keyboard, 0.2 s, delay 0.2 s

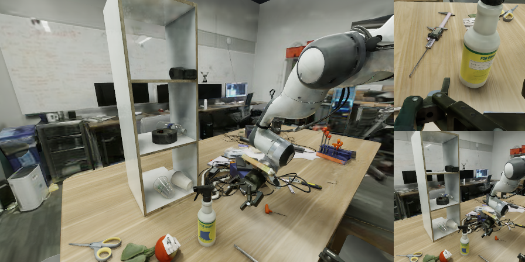R 140 463 550, -77 48 -42, -50 -5 86, 88. Camera 600, 0 28 96, 100 1 0

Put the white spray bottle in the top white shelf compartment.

> a2 f3 s1 k1 e1
